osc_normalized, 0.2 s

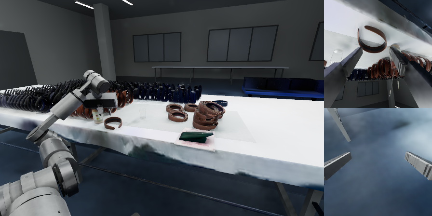R 656 -397 -271, 75 -1 -66, 1 -100 3, 92. L 438 873 133, 34 55 -76, -82 57 4, 47. Base. Head 47 19. Camera 111 35 437, 64 70 -31, 73 -68 -2

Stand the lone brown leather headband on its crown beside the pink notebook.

[0.000, 0.000, 0.000, 0.000, 0.000, 0.000, -1.00, 0.000, 0.000, 0.000, 0.000, 0.000, 0.000, 0.00, 0.064, -0.005, -0.031, 0.000, 0.000]
